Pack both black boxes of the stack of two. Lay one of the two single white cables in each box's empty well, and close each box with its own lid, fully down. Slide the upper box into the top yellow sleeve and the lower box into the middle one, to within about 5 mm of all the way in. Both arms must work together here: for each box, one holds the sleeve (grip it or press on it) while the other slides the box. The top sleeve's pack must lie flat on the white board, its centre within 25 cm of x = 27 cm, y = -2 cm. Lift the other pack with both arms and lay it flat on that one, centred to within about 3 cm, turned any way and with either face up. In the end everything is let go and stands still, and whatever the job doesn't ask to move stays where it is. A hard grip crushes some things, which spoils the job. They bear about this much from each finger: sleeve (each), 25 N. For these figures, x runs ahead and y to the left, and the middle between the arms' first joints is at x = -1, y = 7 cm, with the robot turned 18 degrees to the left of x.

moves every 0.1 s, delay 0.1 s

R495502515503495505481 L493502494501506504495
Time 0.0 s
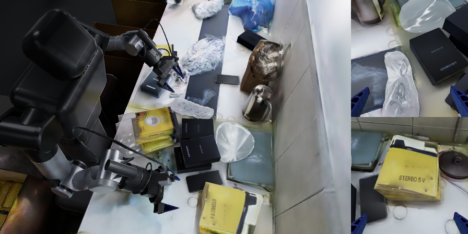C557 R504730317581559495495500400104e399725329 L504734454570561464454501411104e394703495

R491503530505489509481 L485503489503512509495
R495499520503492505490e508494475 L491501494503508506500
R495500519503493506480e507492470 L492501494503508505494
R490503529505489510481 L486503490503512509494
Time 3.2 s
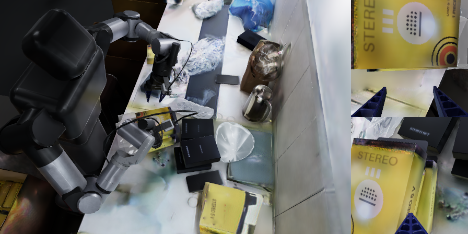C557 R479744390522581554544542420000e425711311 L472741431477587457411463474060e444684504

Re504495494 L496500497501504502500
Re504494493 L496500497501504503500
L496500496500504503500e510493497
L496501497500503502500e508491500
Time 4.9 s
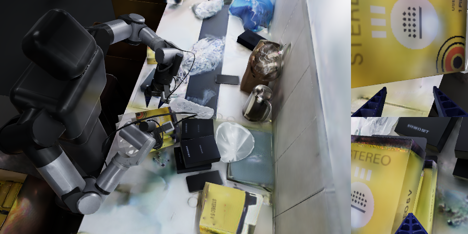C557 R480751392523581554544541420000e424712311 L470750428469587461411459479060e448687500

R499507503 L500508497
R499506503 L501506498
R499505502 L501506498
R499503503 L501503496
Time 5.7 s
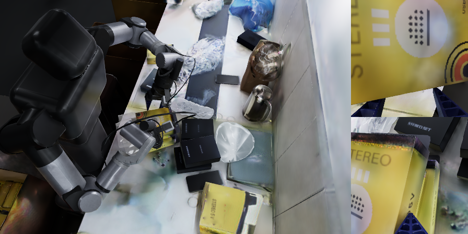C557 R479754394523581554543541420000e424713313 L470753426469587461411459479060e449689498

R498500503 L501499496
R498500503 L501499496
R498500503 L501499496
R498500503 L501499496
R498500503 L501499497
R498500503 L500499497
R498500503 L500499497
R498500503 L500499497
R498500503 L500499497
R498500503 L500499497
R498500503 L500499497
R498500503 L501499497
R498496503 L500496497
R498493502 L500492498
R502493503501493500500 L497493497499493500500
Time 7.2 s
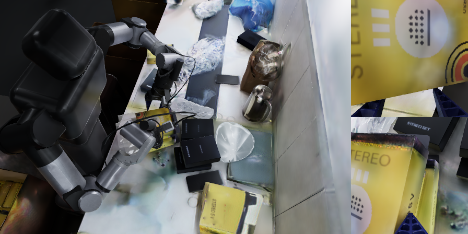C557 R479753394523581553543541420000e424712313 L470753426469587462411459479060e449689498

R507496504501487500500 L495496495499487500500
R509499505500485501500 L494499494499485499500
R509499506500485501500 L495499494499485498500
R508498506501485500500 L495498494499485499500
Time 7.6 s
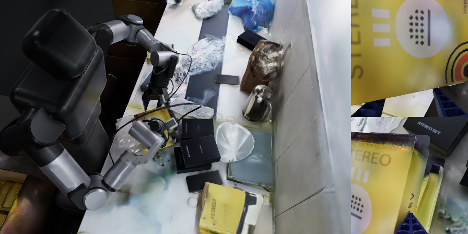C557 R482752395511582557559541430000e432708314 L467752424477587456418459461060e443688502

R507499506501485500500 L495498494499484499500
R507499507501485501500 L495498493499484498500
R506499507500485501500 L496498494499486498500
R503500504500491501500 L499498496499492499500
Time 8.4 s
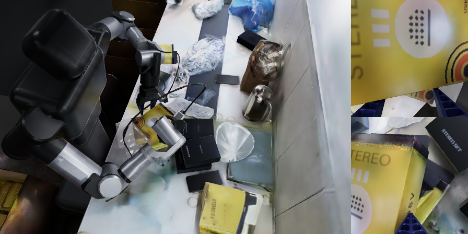C557 R487752398492581558578541453000e443701321 L463752421492587451435458436060e434687507

R499502503 L501501498500497499500
R498504501 L502502499
R498504501e502496496 L502503499
R498503502e502496496 L502502499
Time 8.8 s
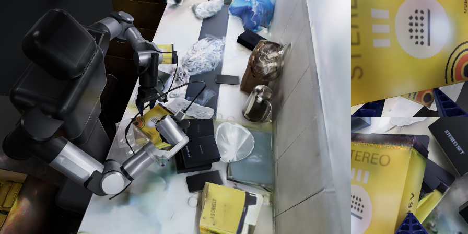C557 R488753398491581558579541455000e445699323 L462753420494587451437459435060e432688507

R498501501 L502500499
R498500501 L503499499
R498500501 L503499499
R498500501 L503499499
R498500501 L503499499
L502499499
L502499499
L502499499
L502499499
L502499499
L502499499
L502499499
R504498496 L497498504
R509497491 L492496509
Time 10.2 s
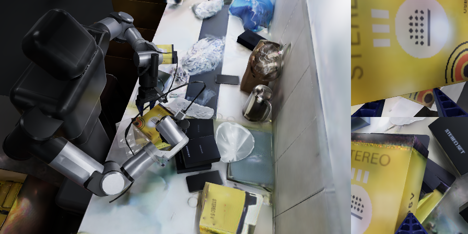C557 R487753398490581558579542456000e445698321 L462753420495587451437459435060e432687507

R519500484501504498500 L494483507
R527504478501510496500 L496471504
R527506477502512496500 L501467502501501499500
R527506477502512496500 L508469499502503497505
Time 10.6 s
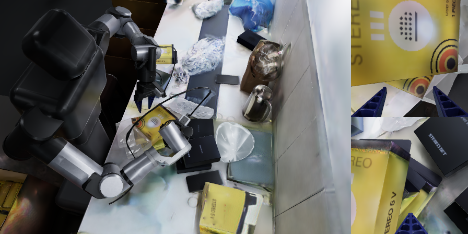C557 R494753393496580560577541451000e445698319 L461744421495586450437458435060e432683509

R529507475502512496500 L514470496502505496505
R526507477501511496500 L516474496502505495500
R525507477501511496500 L523486494503506494506
R527506477502512496500 L529495491504507493506
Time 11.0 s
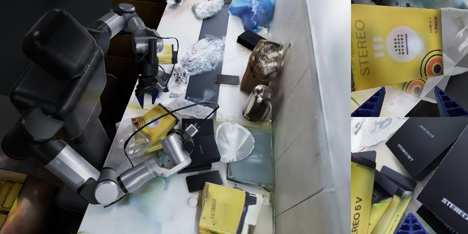C557 R504755386510577563571539441000e442699315 L468733419498587451430464438065e440679508

R526507475501511497500 L529499490504507493500
R525507476501511497500 L529501490504508493508
R527506475502512496500 L531502489504508493507
R526507475501511496500 L529502490504507493500
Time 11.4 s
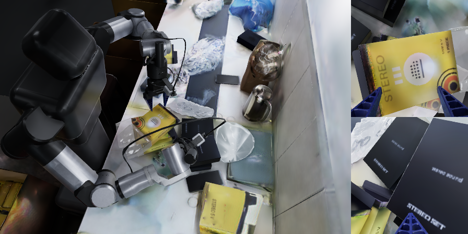C557 R515757378523574563563538432000e440700313 L481732414503589455420475445074e452680501

R526507475501511496500 L529502490504508493506
R526506476502512496500 L531503490504508493506
R524507476501511497500 L530504491504507493500
R524507476501511497500 L528508491504507493505
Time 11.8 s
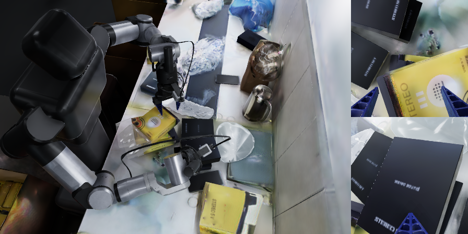C557 R526760369538570560552538423000e439701312 L496732408510590458411488455081e462683491

R526507476502512496500 L529513491504507493505
R525506477501511496500 L527514491504507494500
R513505484500506499500 L524519492503506495500
R505502493 L523524493503505495500
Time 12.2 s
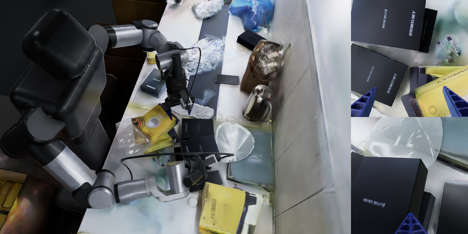C557 R534762362548567556543538418000e439702313 L508737403515590460407500465085e466685484

R502500497e500502504 L521527495503505496500
R501500497e499503503 L519528494503505496500
R501501496 L517530496503504496500
R501501495 L514529496503504497500
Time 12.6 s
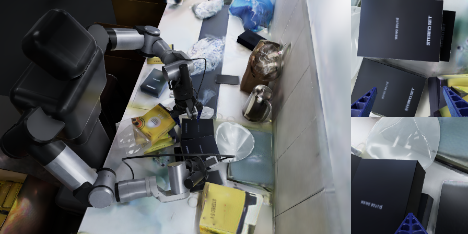C557 R535762362548567557543538418000e439702314 L516746400519590461405507471085e468688479

R501500497 L508520500503502499500e499510490
L506516500502501499500e499509492
L507516500502502499500
L506517501
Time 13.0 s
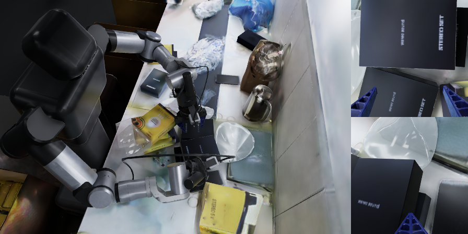C557 R535762361549567556543537418000e439702314 L521753398521590462404512475085e468692475

L504514501502501499500
L504511501
L501510501501501500500
L501509502502501500505
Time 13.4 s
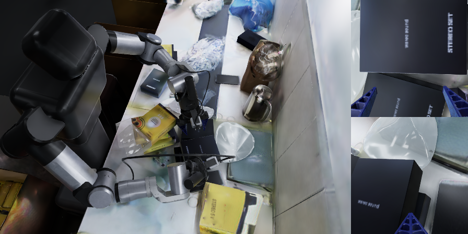C557 R535762361549567556543537418000e439702314 L524757397522590462404514476085e468693473

L501508502
L500507502
L501507502501501500500
L501507502
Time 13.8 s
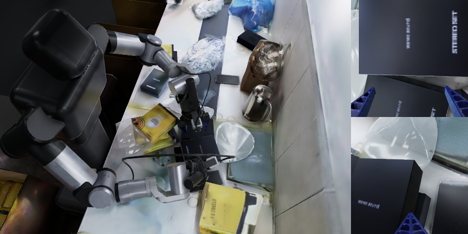C557 R535762361549567556543537418000e439702314 L525759397523590462404515478089e468694472

L499506502
L498504503
L498503503
L498503503
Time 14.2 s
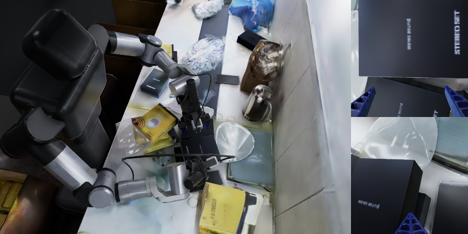C557 R535762361549567556543537418000e439702314 L525760397523590462404515478089e468694471

L498503503
L498503503
L498502503
L499502502
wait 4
R499508501 L500508500
R499514502 L500514499
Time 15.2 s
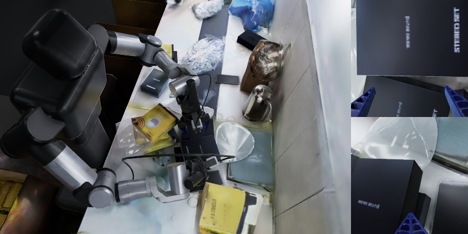C557 R535762362549567556543537418000e439702315 L525761397523590463404515478089e468695471

R498516502 L499516498
R498512502 L500512498
R498509503 L500509497
R498507504 L500507496
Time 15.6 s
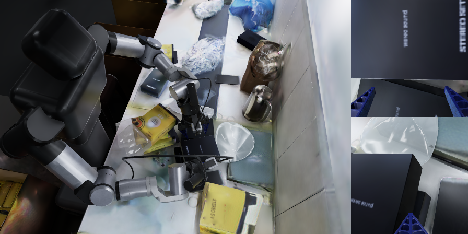C557 R535767363549567556543537418000e439703316 L525766397522590463404515478089e468696470

R498506504 L500506495
R499505503 L501505496
R499505502 L501503496
R499503503 L501501495
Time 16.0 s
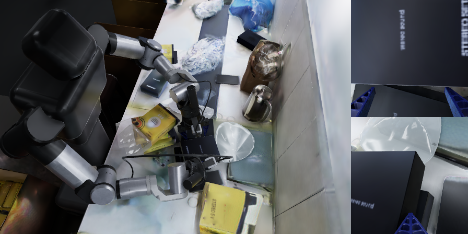C557 R534768364549567556543538418000e439704317 L525769396522590463404515478089e468697468

R498502504 L501499494
R498501504 L501499494
R498501503 L501499495
R498501503 L501498495
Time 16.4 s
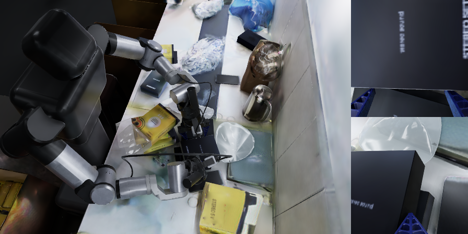C557 R534768365549567555543537417000e438704318 L525769395522591464404515478089e468698467

R498502503 L501497495
R498502503 L501497495
R498501503 L501497495
R498501503 L500498495
R498501503 L500498496
R498501503 L500498496
R498501502 L500498496
R498501502 L500498496
R498501503 L500498496
R498501503 L500498496
R498501503 L500498496
R498494502 L500491496
R498487502 L500483496
R499478502 L501474496
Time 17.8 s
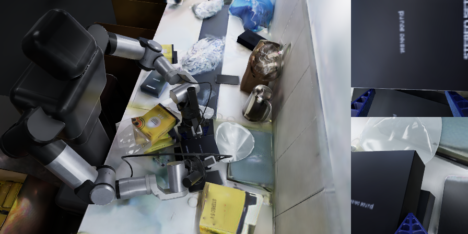C557 R534766365549567555542537417000e438704316 L525767395522591465404515478089e468697468

R500473502 L502469496
R500472502 L502467496
R500471502 L502467496
R500482502 L503478496
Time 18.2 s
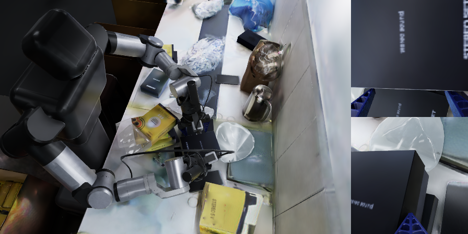C557 R534756365549568555542537417000e438703313 L525757395521591465403514478089e470693469

R501493502 L503490496
R499499502 L501496496
R499499502 L501496496
R499499502 L501496496
R499499502 L501496496
R499499502 L501496496
R499499502 L501496497
R499499502 L501496497
R499499503 L501496497
R499499503 L501497497
R499499503 L501497497
R499500503 L501497497
R488499494 L490496489
R477498486 L479495481
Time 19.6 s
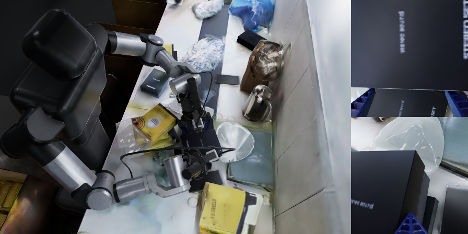C557 R533753363550567555543537417000e436703310 L524754394522591464404515477090e471693469

R470499483 L472496476
R470498484 L472497478
R470498484 L472497478500501499500
R470498484 L472497478
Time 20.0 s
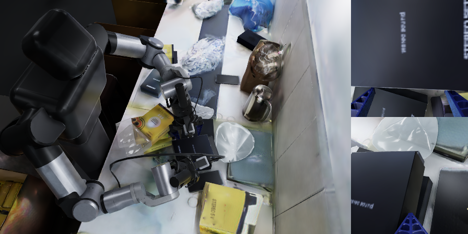C557 R523753356549567555542536417000e427705303 L514753387522591464404515478090e470695467

R470498483 L472496477
R471497483 L473496477
R471498483 L473495477
R471498484e471503490 L473495478
